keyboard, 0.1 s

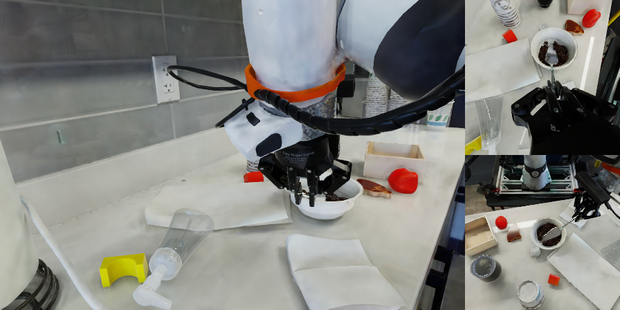R 111 220 434, 19 87 45, 92 0 -39, 18. Camera 310, -1 31 95, 100 4 0

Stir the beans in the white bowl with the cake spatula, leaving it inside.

> a2 r15 w6 k4 e1 j2 x18
